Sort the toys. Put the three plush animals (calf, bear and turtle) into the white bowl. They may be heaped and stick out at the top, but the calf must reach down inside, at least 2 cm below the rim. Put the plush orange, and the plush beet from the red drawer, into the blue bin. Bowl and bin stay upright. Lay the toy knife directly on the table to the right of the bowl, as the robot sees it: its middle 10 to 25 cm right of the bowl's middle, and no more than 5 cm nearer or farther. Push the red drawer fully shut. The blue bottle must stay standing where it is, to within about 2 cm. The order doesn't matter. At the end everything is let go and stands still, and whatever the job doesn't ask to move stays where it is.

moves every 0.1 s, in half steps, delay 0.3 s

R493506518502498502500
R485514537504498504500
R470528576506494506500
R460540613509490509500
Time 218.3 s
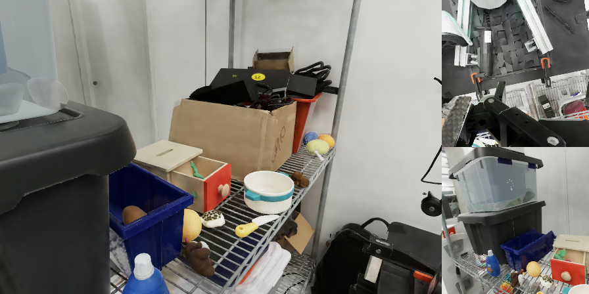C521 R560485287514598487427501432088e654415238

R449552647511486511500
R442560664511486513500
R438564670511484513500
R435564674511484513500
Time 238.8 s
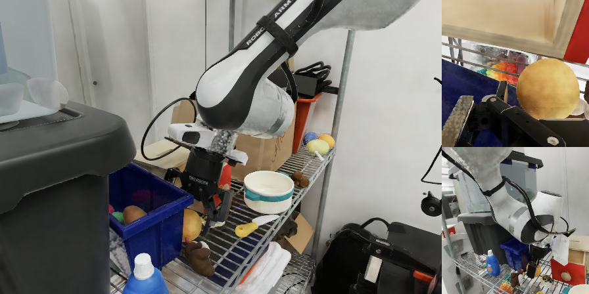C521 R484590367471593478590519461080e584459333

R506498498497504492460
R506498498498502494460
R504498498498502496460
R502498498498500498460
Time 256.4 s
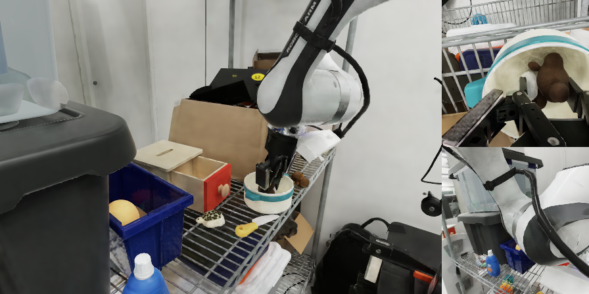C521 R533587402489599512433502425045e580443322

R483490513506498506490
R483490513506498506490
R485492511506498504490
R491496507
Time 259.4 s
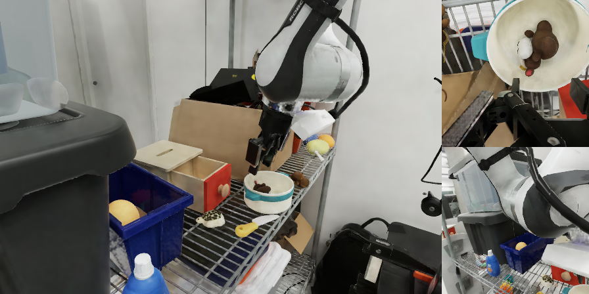C521 R526572406482596519435503424059e583437319

R437528455522476522500
R452534474517482517500
R462550499511488509500
R463564517508492505500
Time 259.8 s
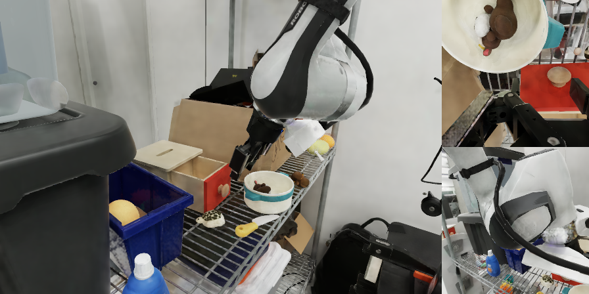C521 R512572396467591527444504418059e584437320

R449552534504494500500
R432538547
R422522557
R420516556
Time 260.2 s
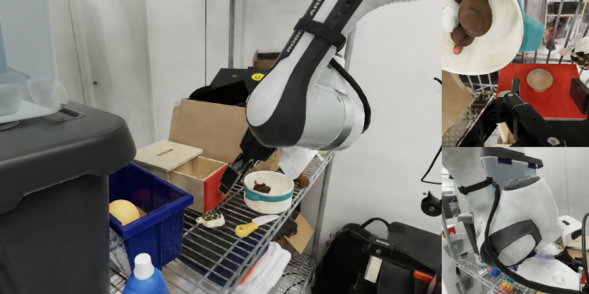C521 R507578393461587530447505415059e583443324

R420514558
R420512556
R424514555
R426514553
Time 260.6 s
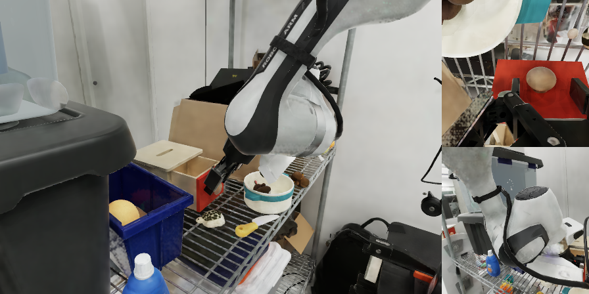C521 R497581399459586531449507414059e578450325

R436514548
R443514542
R455512535
R466510528
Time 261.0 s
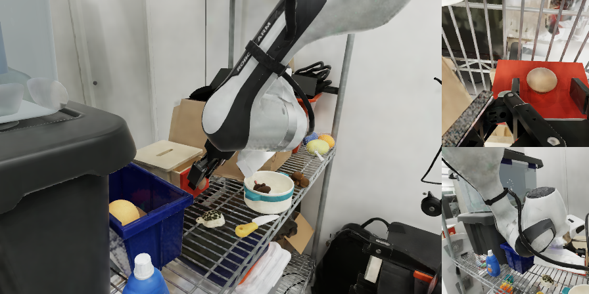C521 R487582405459586530450507414059e573456324

R476508520
R485506515
R489506511
R493504510
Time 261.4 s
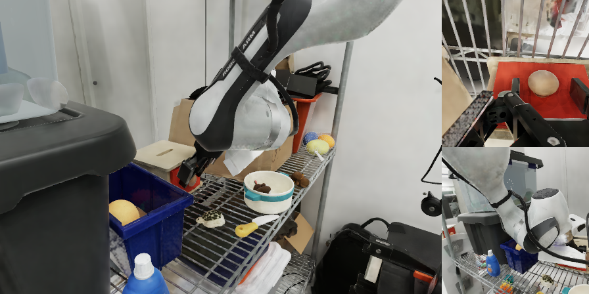C521 R482582408459586531449507414059e570462324

R493504508
R494502506
R496502504
hold
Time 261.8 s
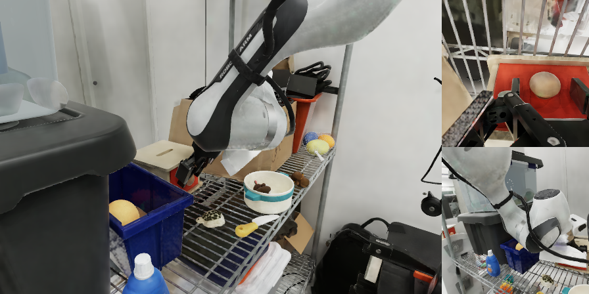C521 R481583410460586531449507414059e569463324

hold
hold
hold
hold
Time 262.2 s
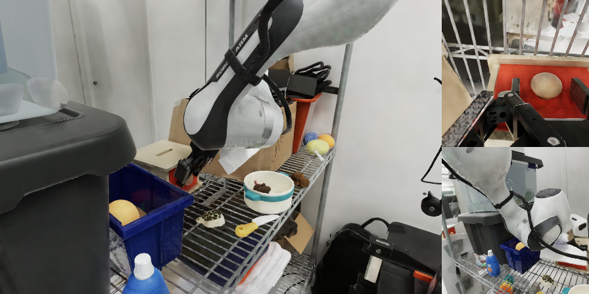C521 R480583410461587530449507414059e568464323

hold
R511480491
R521462483
R534442470
R547426455
R554432446499488492518
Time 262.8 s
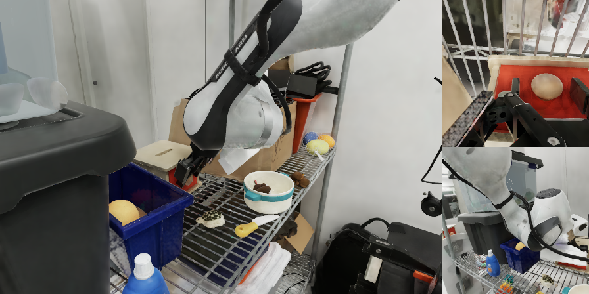C521 R480583410461587530449506414059e568463323

R555444436497474484518
R558464420492454471516
R563476408489438461507
R565484398487428455500
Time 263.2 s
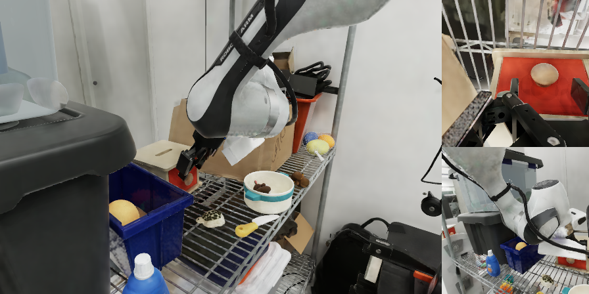C521 R482576408461587530449507414066e570457322

R568484397487422453500
R566486394489420453500
R566488396489420453500
R561488408491428457500
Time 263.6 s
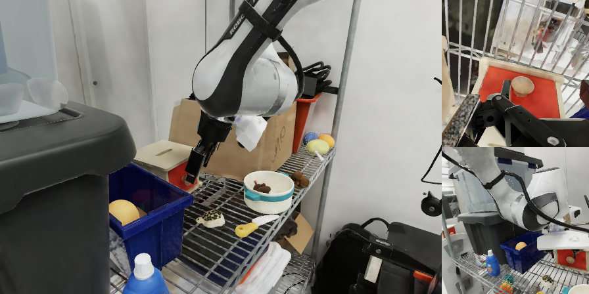C521 R488575399471594517475509404078e572449320

R554490418491436463500
R545488437494450471500
R538488453495462480500
R528488470499474486500
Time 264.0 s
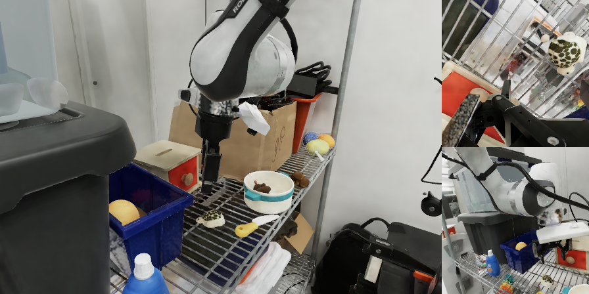C521 R494575387489599503512505401078e573445318

R524488480499482492500
R521488485500488494500
R519488487500490496500
R519488489500490496500
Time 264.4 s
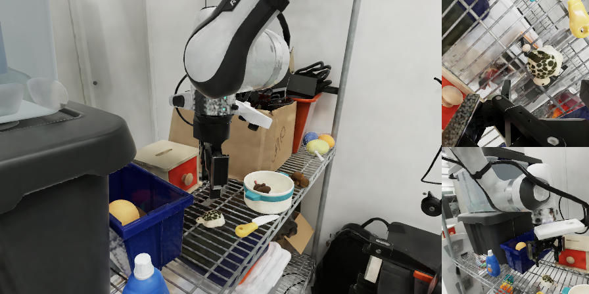C521 R497575381498600500527500404078e573444316

R519488487500490496500
R517488487500492498500
R513490489
R511494491
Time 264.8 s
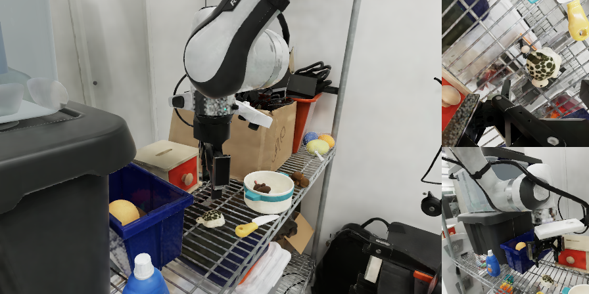C521 R498575381499600500529500404078e573443316

R506496496
hold
hold
R496504502
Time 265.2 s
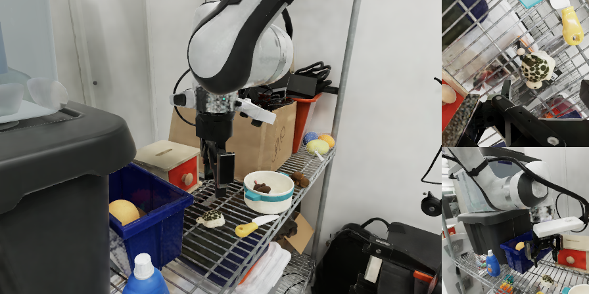C521 R499573379500600500532500405078e574441316

R496504502
R496504504
R496504504
R496504504
R496504504
R496504504
R496522504
R496542504
R496564502
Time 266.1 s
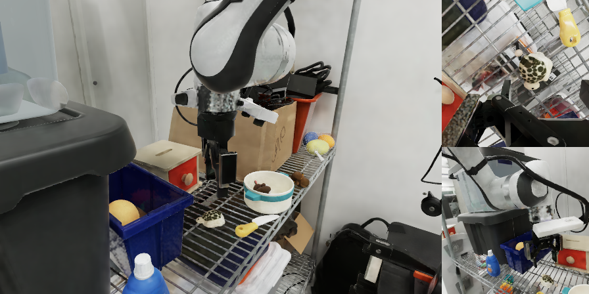C521 R500573379500600500532500405078e575441316

R496582504
R496584506
R493582510
R491570515
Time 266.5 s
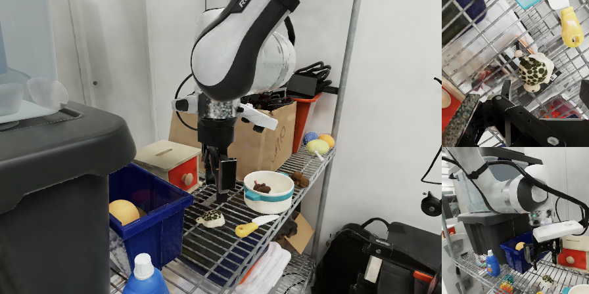C521 R500577378499600499532500405078e574443317

R489558517
R489544519
R491536519
R491524519504502498460
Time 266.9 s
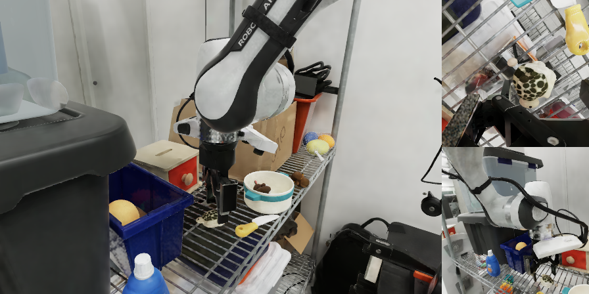C521 R500588377499600499533499405078e572449319

R493516520504502498460
R493510518504502498460
R493508518502502498460
R495508516502502496460
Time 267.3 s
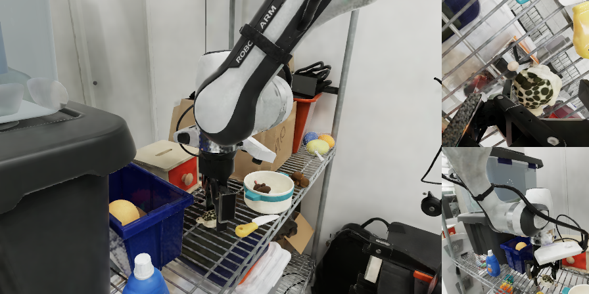C521 R500592377499600498533499406071e571452320

R495510514502502496460
R497510512502502496460
R498508506502502496460
R500504502500502496460
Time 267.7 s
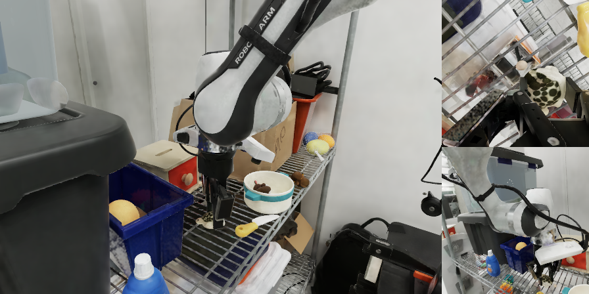C521 R499592378499600499533500405044e571453320

R502504498
R504504496
R504504496
R504504496
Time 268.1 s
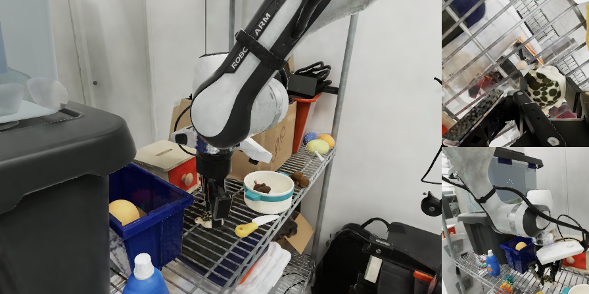C521 R499593380500600500532501405044e569454320

R504504496
R504504496
R504504496
R504504496
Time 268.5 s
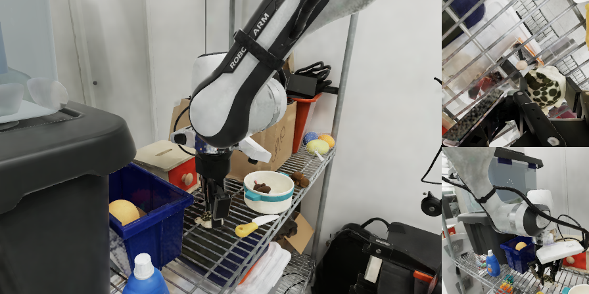C521 R499593380500600500532500405044e569454320

R504504496
R504504496
R504504496
R504504496
R504502496
R504502496
R504502496
R504502496
R504502496
R504484496
R504464496
R504422496
R502380498
R504350502
R508334503
R541362515502500506490
R570396525503500510490
